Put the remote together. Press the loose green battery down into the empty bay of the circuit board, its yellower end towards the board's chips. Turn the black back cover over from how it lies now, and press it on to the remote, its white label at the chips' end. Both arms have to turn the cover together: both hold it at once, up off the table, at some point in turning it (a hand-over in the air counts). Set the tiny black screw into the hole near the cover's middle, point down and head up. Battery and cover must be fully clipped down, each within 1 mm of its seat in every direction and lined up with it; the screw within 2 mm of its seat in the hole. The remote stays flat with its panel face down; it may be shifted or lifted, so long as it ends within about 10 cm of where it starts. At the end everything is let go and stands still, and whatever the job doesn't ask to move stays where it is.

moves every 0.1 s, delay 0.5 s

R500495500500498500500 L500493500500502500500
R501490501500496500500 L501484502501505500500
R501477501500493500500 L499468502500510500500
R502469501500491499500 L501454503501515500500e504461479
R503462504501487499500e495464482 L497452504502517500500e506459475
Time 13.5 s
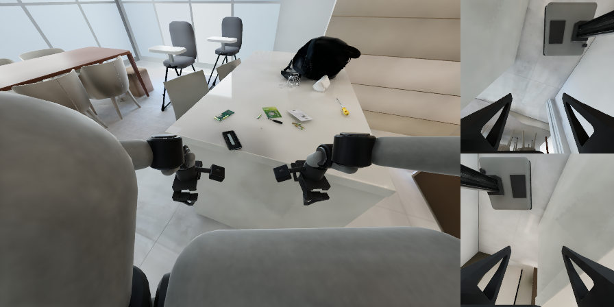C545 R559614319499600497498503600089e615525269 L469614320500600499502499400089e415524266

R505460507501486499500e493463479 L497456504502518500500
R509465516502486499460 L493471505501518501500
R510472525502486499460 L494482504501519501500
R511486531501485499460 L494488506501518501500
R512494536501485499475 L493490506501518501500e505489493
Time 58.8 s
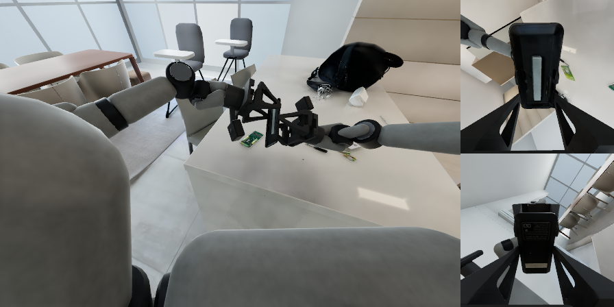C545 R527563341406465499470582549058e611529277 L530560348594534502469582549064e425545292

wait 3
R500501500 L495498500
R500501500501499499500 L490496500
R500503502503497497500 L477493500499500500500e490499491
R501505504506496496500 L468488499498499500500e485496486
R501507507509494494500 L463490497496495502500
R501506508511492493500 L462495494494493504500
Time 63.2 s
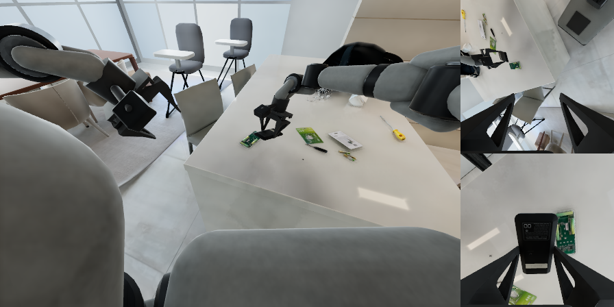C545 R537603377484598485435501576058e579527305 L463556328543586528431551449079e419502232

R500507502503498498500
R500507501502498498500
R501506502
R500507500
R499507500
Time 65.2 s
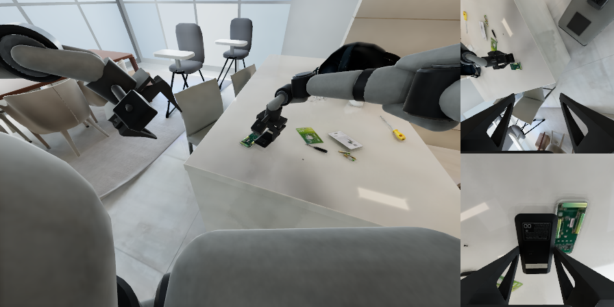C545 R538610381498600501425498566058e577527306 L464555327544586528431552449079e419503231

R492502504
R482504509
R475506512
R471505513
R472506510
R480505507
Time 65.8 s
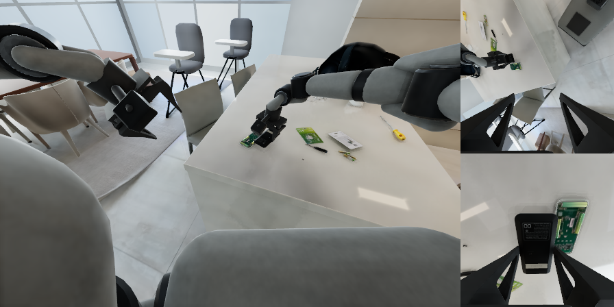C545 R537611382498600501425498567058e575529307 L464556327543586527431551449079e419503231

R485506504
R489507503499499499500
R492505501
R494506498
R497505498
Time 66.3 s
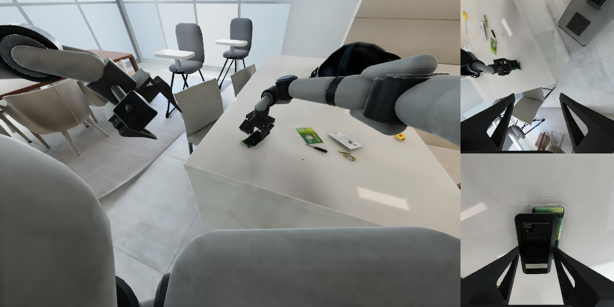C545 R526614388498600502426497567058e566533311 L464556327543586527431551449079e419503231

R499503500
R499503500
R499504499
R499504499
R499505498
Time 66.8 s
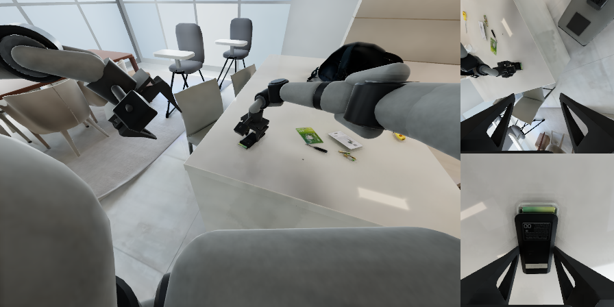C545 R524617389500600502426499567058e561536312 L464556327543586527431551449079e419503231

R500508498
R499506498
R499506498
R499506498
R499506498
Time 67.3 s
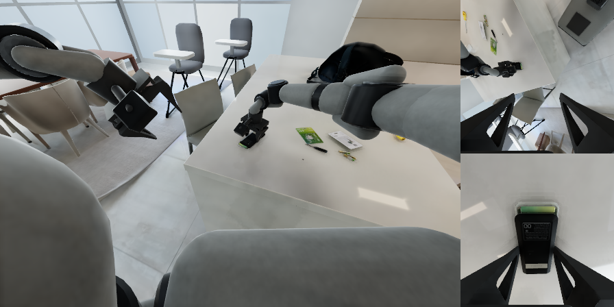C545 R524618390500600502426499567058e560537312 L464556327543586527431551449079e419503231

R500506497
R500506497
R500506497
R500506497
R500506497
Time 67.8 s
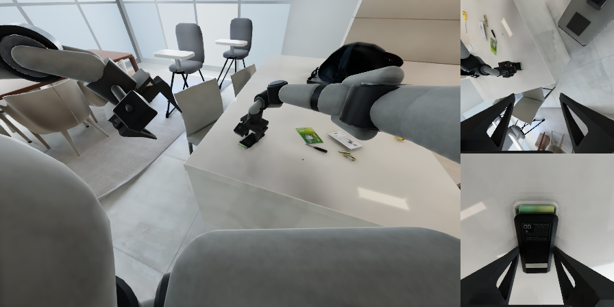C545 R523618390499600502426498567058e560537313 L464556327543586527431551449079e419503231

R500506497
R500506497
R500503498
R500501499
R500500499499499501517
R500499499499499501517
R501499498499500500513
R501497500
R500488500
R500479500
R500474500
R504475501
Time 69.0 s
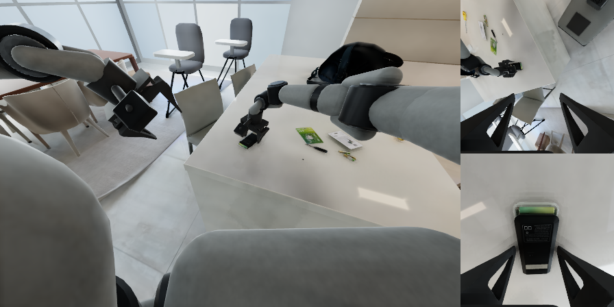C545 R523619390499600501425498566073e560537313 L464556327543586527431551449079e419503231

R506487500
R504495499
R503499499
R503499498
R503499498
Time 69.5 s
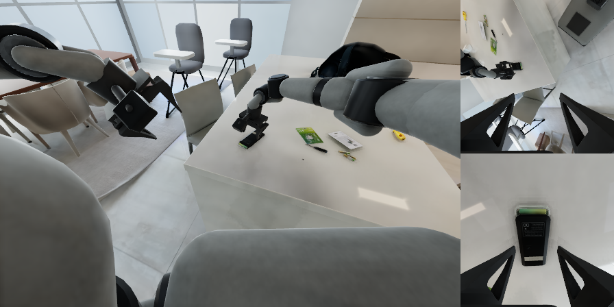C545 R522611390498600502425497566073e560534312 L464556327543586527431551449079e419503231

R503499498
R502500500
hold
hold
hold
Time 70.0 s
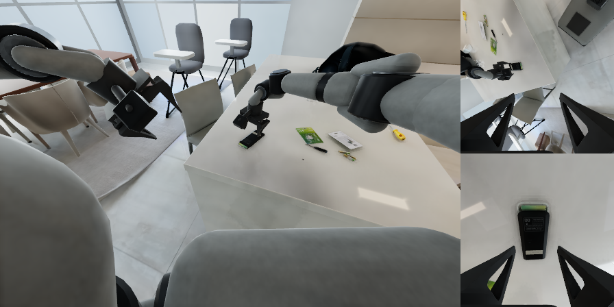C545 R522610390498600502425498566073e561533312 L464556327543586527431551449079e419503231

R499503500500499500505
R500508500499500500505
R501512500
R498514499
R495512499
R495507500
R496505502
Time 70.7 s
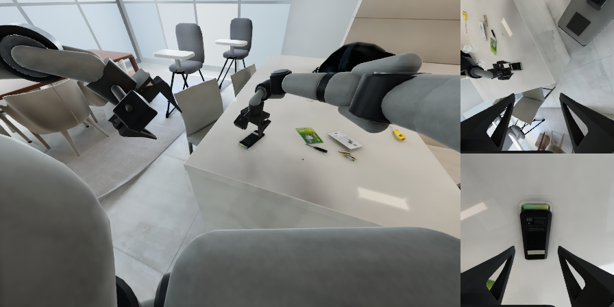C545 R524610390499600501426499567077e561533312 L464556327543586527431551449079e419503231

R497504502
R496506501
R496506501
R496504501
R496503501
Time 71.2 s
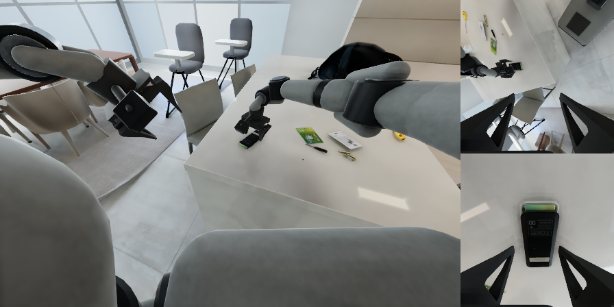C545 R524615389501600500426501567077e560535312 L464556327543586527431551449079e419503231

R497503501
R497503501
R497501501
R496500501
R496499501
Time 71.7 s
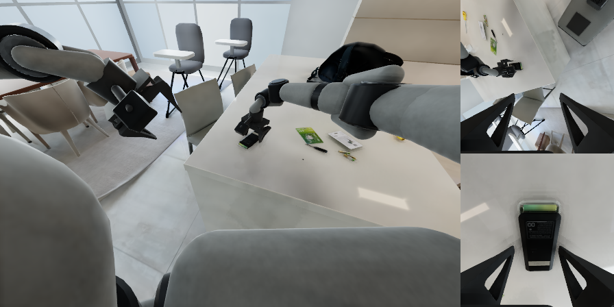C545 R524617390501600500426501567077e559537313 L464556327543586527431551449079e419503231

R496499501
R497500501
R498500501
hold
hold
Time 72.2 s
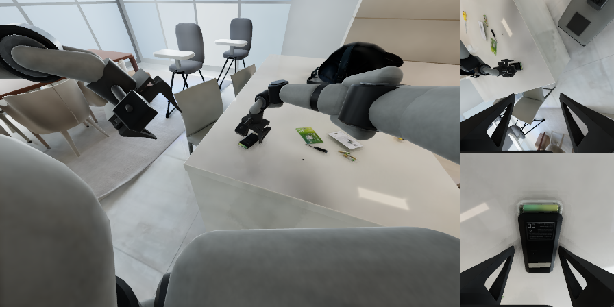C545 R525618390500600500426500567077e559537313 L464556327543586527431551449079e419503231

hold
hold
R500501500
R500501500500500499494
R500500500500500499494
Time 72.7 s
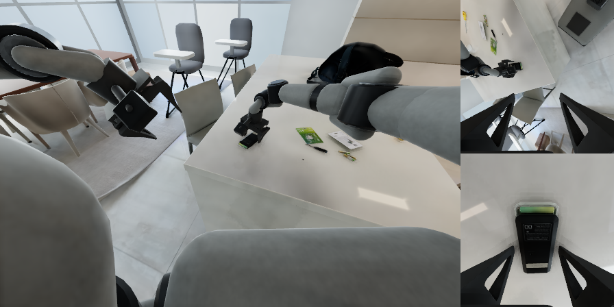C545 R524618390499600500425499567077e559537313 L464556327543586527431551449079e419503231

R499500500500500500488
R500500500500500500488
R500500500500500500488
R500500500500500500488
R500500499500500500488
R500500499500500500494
R501500500500500500494
R500497500500500500494
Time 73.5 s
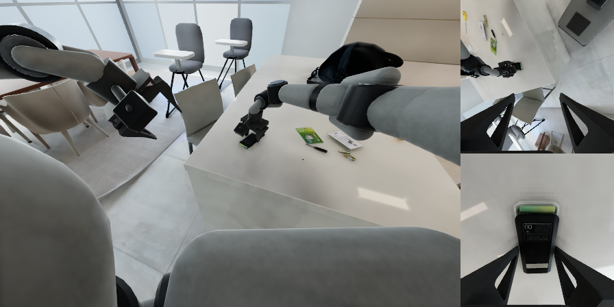C545 R524618390500600500425500567059e559537313 L464556327543586527431551449079e419503231

R501494500500500500504
R501488499
R503484499
R510485497
R515490493
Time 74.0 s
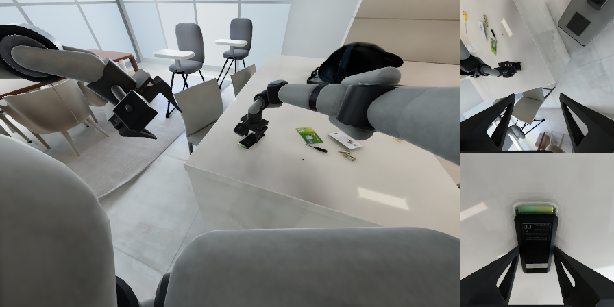C545 R523618390500600500425499566058e559537313 L464556327543586527431551449079e419503231

R518496491
R517498493
R514498495
R510499496
R508499497
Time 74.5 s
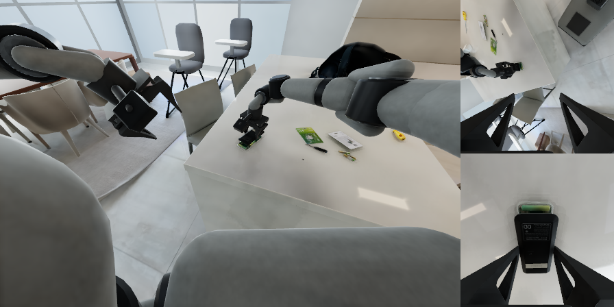C545 R523613388498600500424498565058e563534312 L464556327543586527431551449079e419503231

R508500497
R507500497
R507500497
R506500497
R505501498500502499500
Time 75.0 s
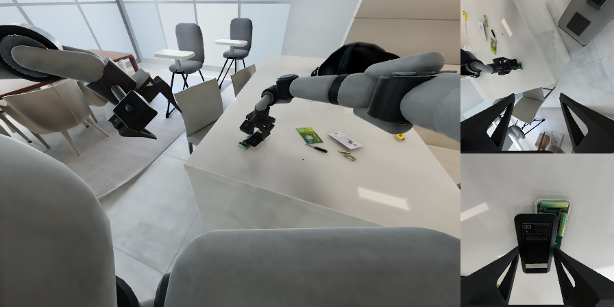C545 R529613385499600500425499566058e569532310 L464556327543586527431551449079e419503231

R504502499
R503501499
R502500499
R503500499
R503500500
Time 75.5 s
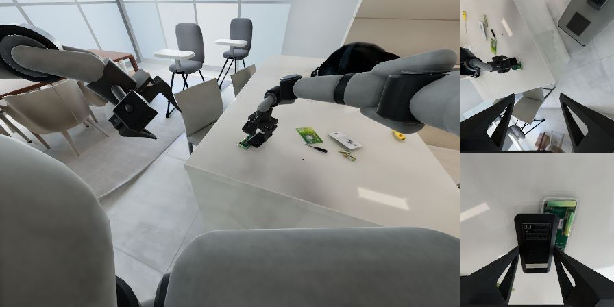C545 R531613384499600500425500566058e571531309 L464556327543586527431551449079e419503231

R503501500
hold
hold
hold
hold
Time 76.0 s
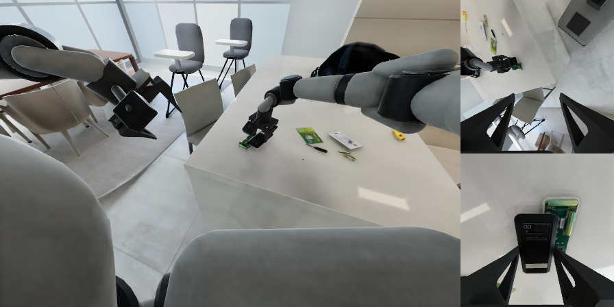C545 R531613383499600499425500567058e571531309 L464556327543586527431551449079e419503231

hold
R497500502
R494500504501499500500
R488501508
R482502509501498500500
R482500507
R484502504501498501500
R488502504
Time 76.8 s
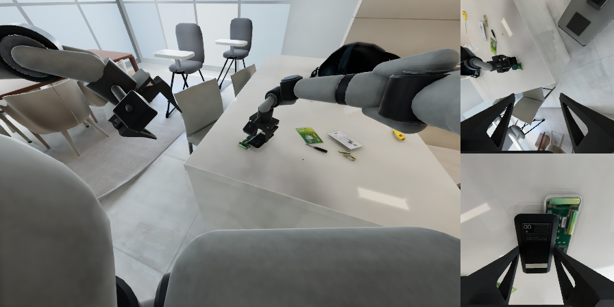C545 R532613384500600500426500568058e570531309 L464556327543586527431551449079e419503231

R488501505
R489500504
R490502501
R491503498500498500500
R493503498
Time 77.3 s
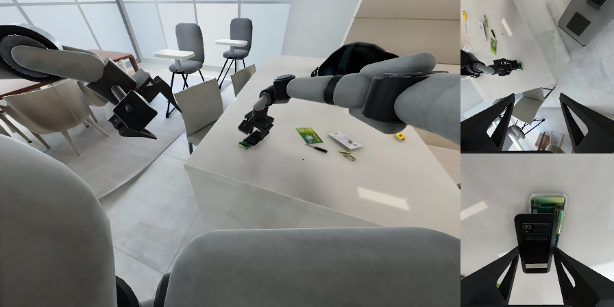C545 R527613388500600503426498567058e565532311 L464556327543586527431551449079e419503231

R494503498
R494503496
R494503496
R495503497
R497503498
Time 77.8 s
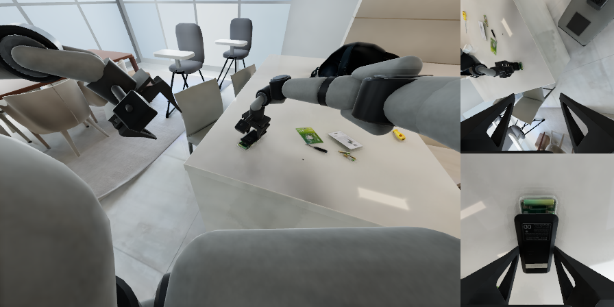C545 R524614389500600504426497567058e563533312 L464556327543586527431551449079e419503231

R498502498
R497502498
R498501499
R499501499
R498501499
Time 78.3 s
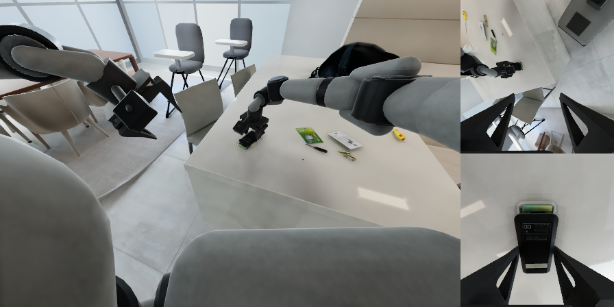C545 R523614389500600504425497566058e563534312 L464556327543586527431551449079e419503231

R498501499
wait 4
R499500499
R498501498
R497502497
R498501497
R498501497
R499501498
R501502499
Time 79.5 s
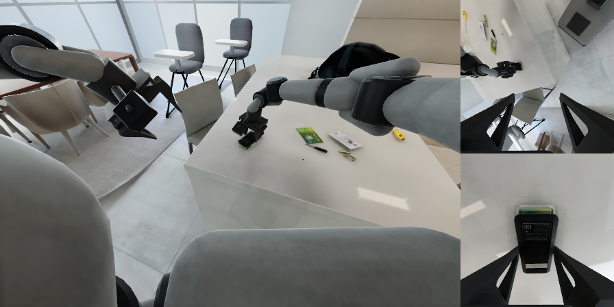C545 R521615387500600503425497566058e563534311 L464556327543586527431551449079e419503231

R501503499
R501504500
R501503500
R501503500
R502504500
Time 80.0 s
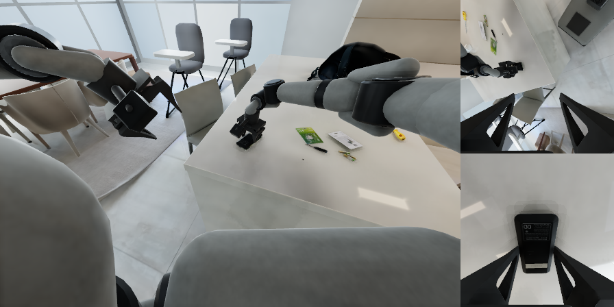C545 R519616386500600503425498566058e563534311 L464556327543586527431551449079e419503231

R502505501
R502505500
R503505500
R500500500
hold
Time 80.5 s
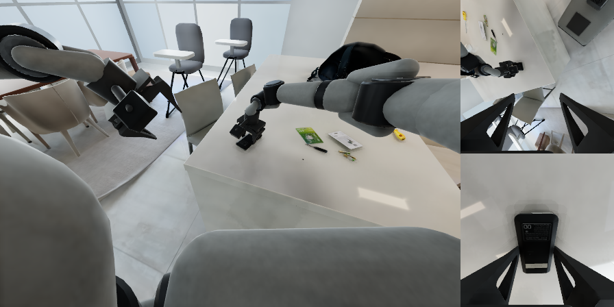C545 R519617386499600503425497566058e563534311 L464556327543586527431551449079e419503231

hold
hold
R500502500
R500503500
R501504500
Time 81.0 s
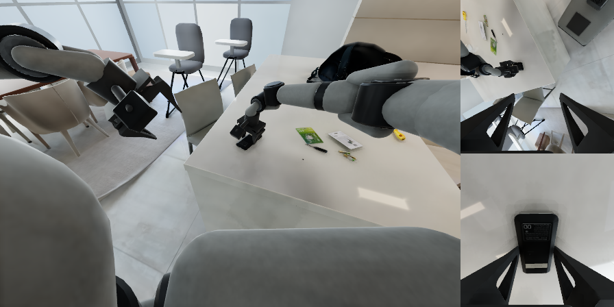C545 R519618386499600503425497566058e563535311 L464556327543586527431551449079e419503231

R501505500
R501505500
R501505500
R501505500
R501505500
R501505499
R502505499
R502505499
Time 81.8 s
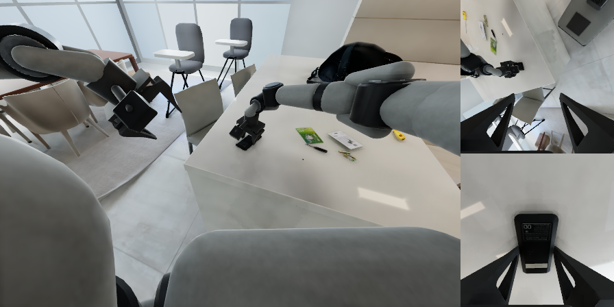C545 R519618386499600503425497566058e563535312 L464556327543586527431551449079e419503231

R502505499
R501505499
R502505499
R501503499
R501501500
R501500500500500501517
R500499500500500501517
R500498500500500501513
R500498500
R500489500
R501480500
R502475501
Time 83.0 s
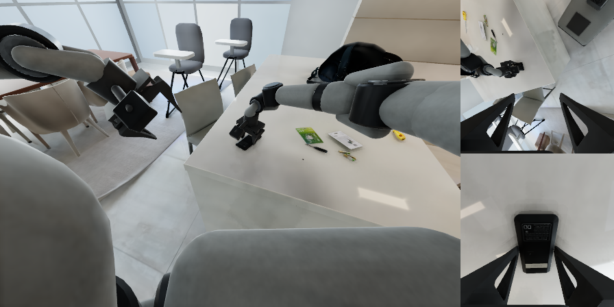C545 R519618386499600504425497566072e562535312 L464556327543586527431551449079e419503231

R504475502
R503486501
R503495501
R503499500
R503499500
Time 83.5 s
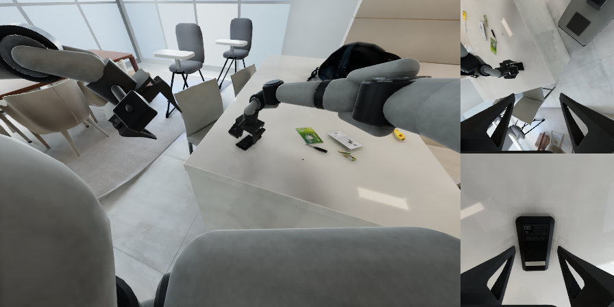C545 R518613386498600503424496565073e563533311 L464556327543586527431551449079e419503231

R502499500
R503499500
R502500500
hold
hold
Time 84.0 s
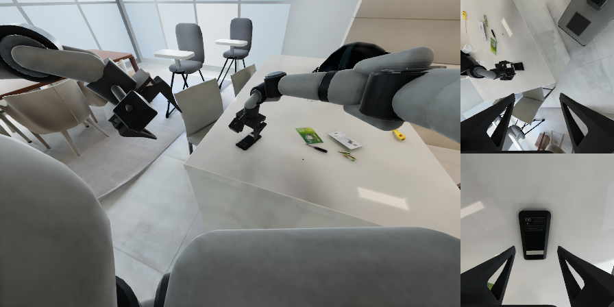C545 R518610386499600504424496565073e564531311 L464556327543586527431551449079e419503231

hold
R504500498500498500494
R507500495500496500494
R516500490500491500488
R523502486499488499488
R531501485500485499488
R534500484501484500488
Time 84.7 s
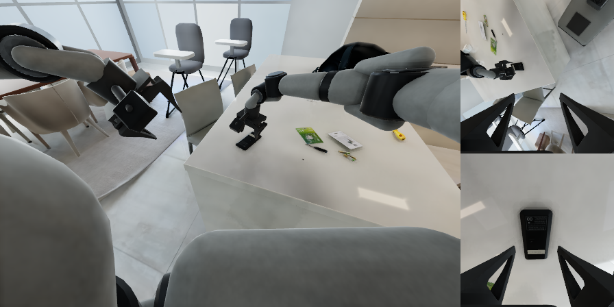C545 R519610386499600504425497565072e566530310 L464556327543586527431551449079e419503231

R525500488501489500488
R525501488500489499488
R527500484500484500488
R520501486500487500488
R527501488500489499488
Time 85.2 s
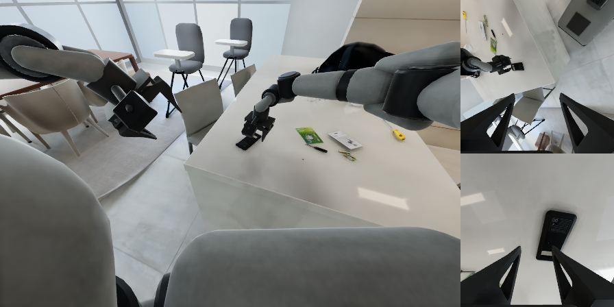C545 R529610378498600502412498548049e573528308 L464556327543586527431551449079e419503231

R528501484500485500492
R523501486500488500500
R525502486500489499500
R526501483500485500500
R520501484499487500500
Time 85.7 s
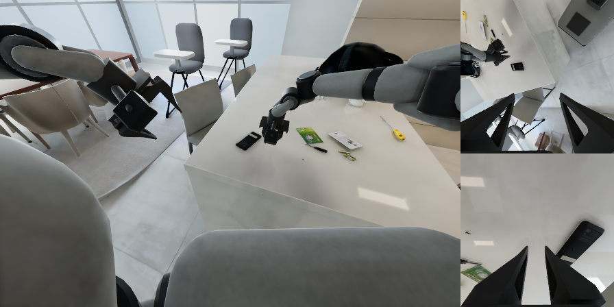C545 R541610372499600501404498529024e581526303 L464556327543586527431551449079e419503231

R526501486499489500500
R527501483500485500500
R522501485500488500500
R521500487499490501500
R519500487499488501500
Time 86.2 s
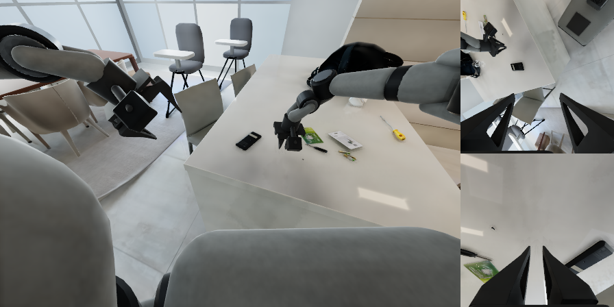C545 R553611365499600501400499506021e588524299 L464556327543586527431551449079e419503231

R518501486499489501500
R514502491499494500500e512506493
R510502493499495501500
R509503493500493501500
R509504491499493501500
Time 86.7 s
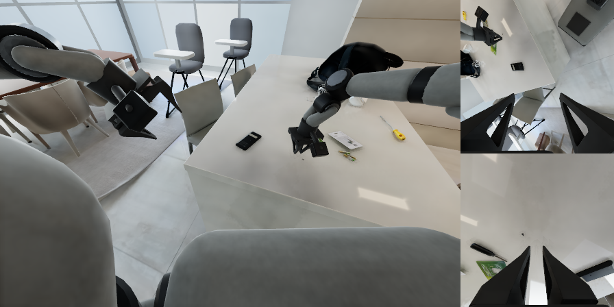C545 R565611359500600501401500483021e594524295 L464556327543586527431551449079e419503231

R510503493499495500500
R505501496499497500500
R502502498499497501500
R502503499500497501500
R502504498500497501500e499499500
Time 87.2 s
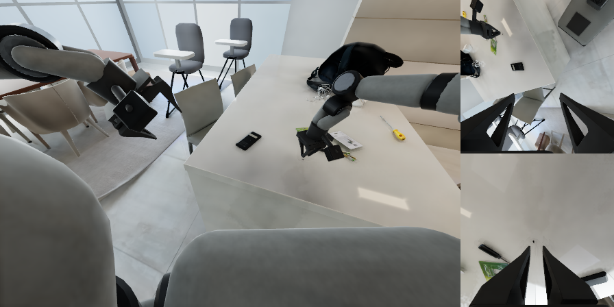C545 R571612355500600501404500472021e599526292 L464556327543586527431551449079e419503231

R501503498e497497501
R500503500
R498501505
R496502504
R495503502
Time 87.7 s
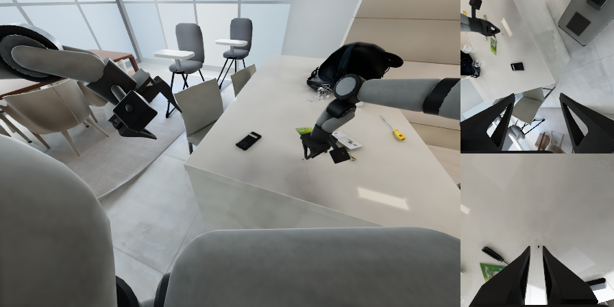C545 R573613354499600500406500467021e600527291 L464556327543586527431551449079e419503231

R497502502
R498501502
R498500501
R498500501
R497500501
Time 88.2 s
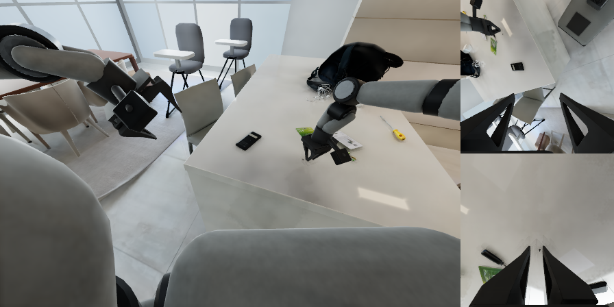C545 R574614354500600500406500467021e600527291 L464556327543586527431551449079e419503231

R498500501
hold
hold
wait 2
R499502501
R498503502500499500500
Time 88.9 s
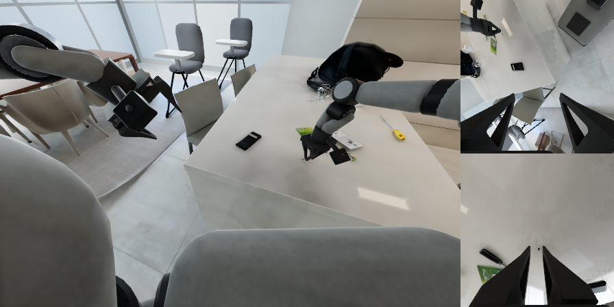C545 R573614354500600500406500467021e600527292 L464556327543586527431551449079e419503231

R497503503
R497504502499498500500
R497503503
R497503503499498500500
R498504501
R498504501499498500500e495498504
R497503501e494497503
R498503500500498499500
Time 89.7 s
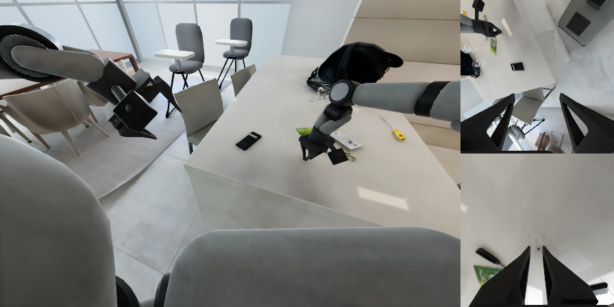C545 R572616356500600501406500465021e598529293 L464556327543586527431551449079e419503231

R498502503
R499504501
R498504500
R499502500
R501503500
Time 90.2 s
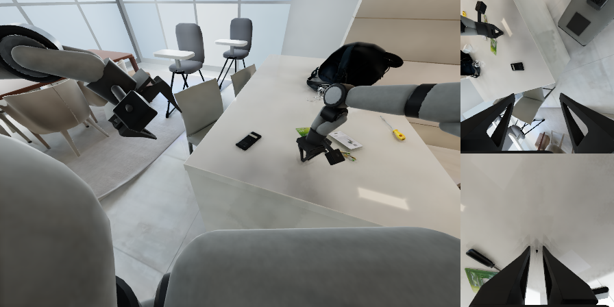C545 R571618357500600499407500463021e597530295 L464556327543586527431551449079e419503231

R501503499
R500503499
Re496496501
Re496496501
R500500500
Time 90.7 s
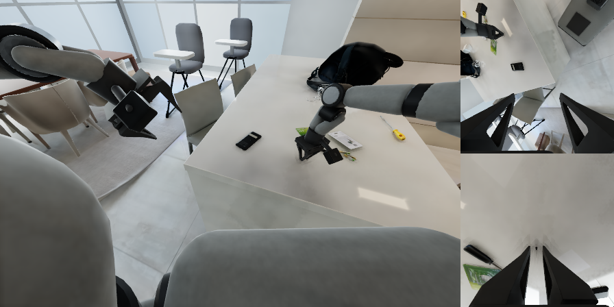C545 R571618358500600500408501462021e596530295 L464556327543586527431551449079e419503231

R500500500500500500500
hold
hold
hold
hold
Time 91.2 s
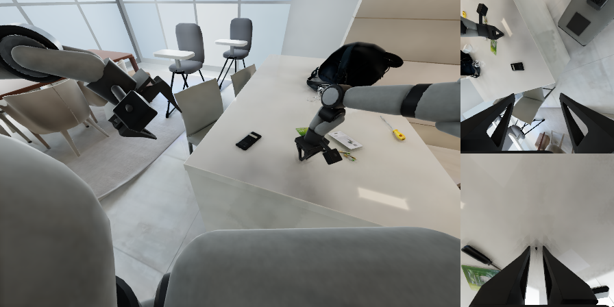C545 R571619358500600500407500462021e596530296 L464556327543586527431551449079e419503231

hold
hold
hold
hold
hold
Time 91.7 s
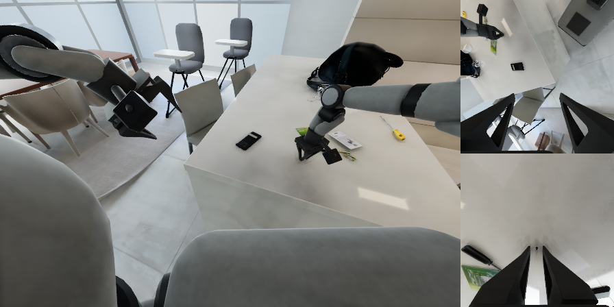C545 R571619358500600501408500462021e596529296 L464556327543586527431551449079e419503231

R501499499
R501497498
R502496497
R503497497
R504497496
R503498496
R503499497
R503500498
R502502500
R501504502
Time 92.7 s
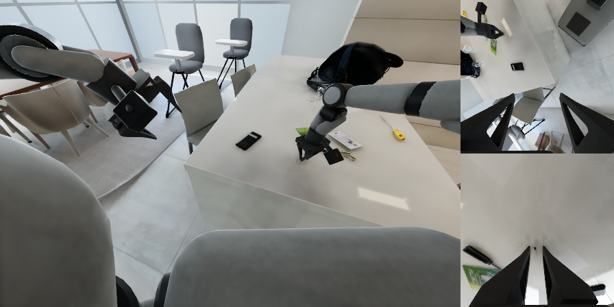C545 R571617356499600500408499462021e596528295 L464556327543586527431551449079e419503231

R500505503
R500504502
R499503502
R499503501
R500503501
